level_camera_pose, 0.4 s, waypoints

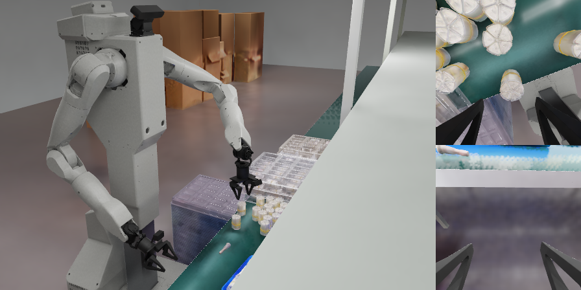R -197 1008 1362, 81 39 -43, -46 -1 -89, 90. L 117 855 1665, 3 100 -5, -77 0 -64, 67. Base. Camera 955, 0 34 94, 100 0 0
R451752590581539457454499411090 L529714666503600495423500436067 B500500500

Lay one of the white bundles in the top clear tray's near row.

R451752590581540457454499411089 L529716667503600496423500436066
